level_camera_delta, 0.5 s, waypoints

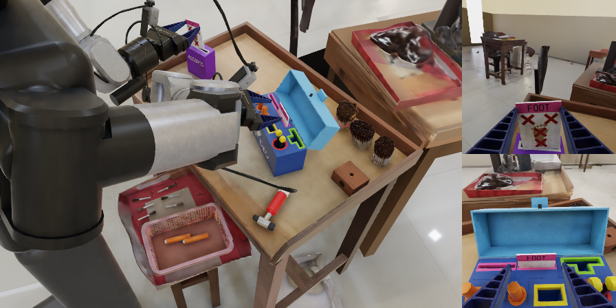R 103 725 711, 89 34 30, 32 0 -95, 64. L -117 672 986, 65 -4 75, 75 -13 -65, 55. Camera 853, 0 79 62, 100 0 0

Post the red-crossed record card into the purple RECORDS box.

R500500500500500500501 L509502508501500504459
